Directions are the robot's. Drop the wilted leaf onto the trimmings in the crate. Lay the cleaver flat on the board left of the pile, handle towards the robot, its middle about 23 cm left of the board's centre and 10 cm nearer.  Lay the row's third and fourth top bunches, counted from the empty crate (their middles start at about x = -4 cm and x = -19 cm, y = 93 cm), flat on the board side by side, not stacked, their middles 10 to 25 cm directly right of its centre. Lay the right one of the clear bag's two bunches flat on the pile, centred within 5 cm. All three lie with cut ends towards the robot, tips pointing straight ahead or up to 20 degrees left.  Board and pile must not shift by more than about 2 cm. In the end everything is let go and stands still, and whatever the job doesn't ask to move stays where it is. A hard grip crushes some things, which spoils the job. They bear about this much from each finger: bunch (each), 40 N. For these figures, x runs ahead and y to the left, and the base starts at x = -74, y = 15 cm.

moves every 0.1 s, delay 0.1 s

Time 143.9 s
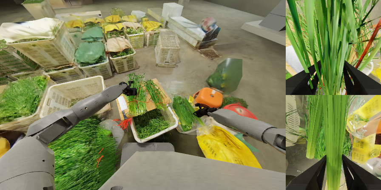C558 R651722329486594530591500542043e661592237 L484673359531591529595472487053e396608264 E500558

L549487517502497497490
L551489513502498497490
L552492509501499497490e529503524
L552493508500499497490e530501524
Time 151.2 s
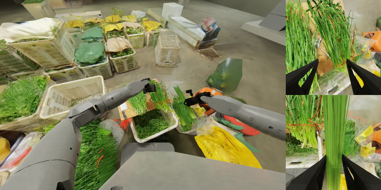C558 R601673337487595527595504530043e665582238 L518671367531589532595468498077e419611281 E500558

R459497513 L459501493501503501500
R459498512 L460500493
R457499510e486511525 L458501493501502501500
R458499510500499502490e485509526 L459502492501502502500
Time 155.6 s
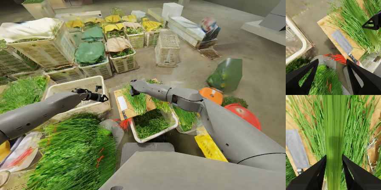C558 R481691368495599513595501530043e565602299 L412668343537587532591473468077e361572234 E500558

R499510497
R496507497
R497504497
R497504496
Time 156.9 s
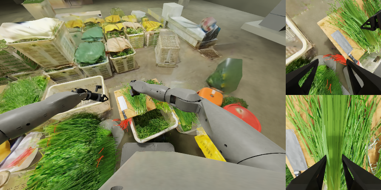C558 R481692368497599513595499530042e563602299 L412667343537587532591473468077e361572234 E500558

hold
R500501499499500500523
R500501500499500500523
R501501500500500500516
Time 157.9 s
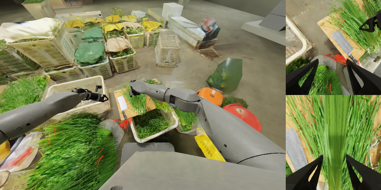C558 R480692368497599512595500530064e564602299 L412667343537587532591473468077e361572234 E500558

R500478502501500505500
R501472505502499505500
R502468509502499506500
R501467511502499507500
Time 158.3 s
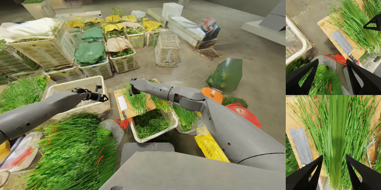C558 R479683368490599513595506532064e569600300 L412667343537587532591473468077e361572234 E500558

R501469511501499507500
R501470510501499506500
R501476508501499505500
R499480506500499505500
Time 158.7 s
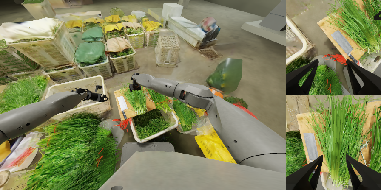C558 R479671372480597514594514532064e575596302 L412667343537587532591473468077e361572234 E500558

R500490503
R501497501e503495503
hold
hold
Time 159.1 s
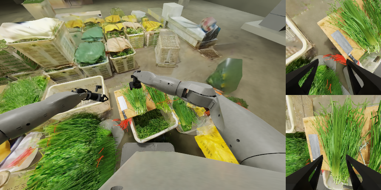C558 R479668373478597513593517533064e577594303 L412667343537587532591473468077e361572234 E500558

hold
hold
hold
hold
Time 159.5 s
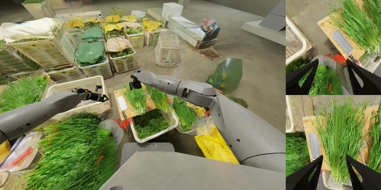C558 R479668373478597513593517533064e577594303 L412667343537587532591473468077e361572234 E500558

hold
hold
hold
hold
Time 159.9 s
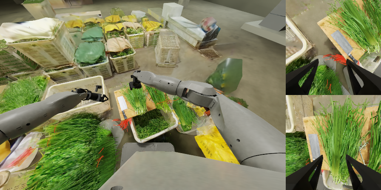C558 R479668373478597513593517533064e577594304 L412667343537587532591473468077e361572234 E500558

hold
hold
hold
hold
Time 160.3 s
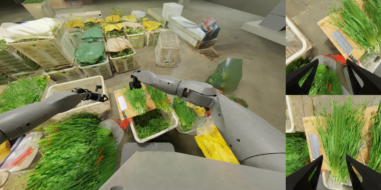C558 R479668373478597513593517533064e577594304 L412667343537587532591473468077e361572234 E500558

done
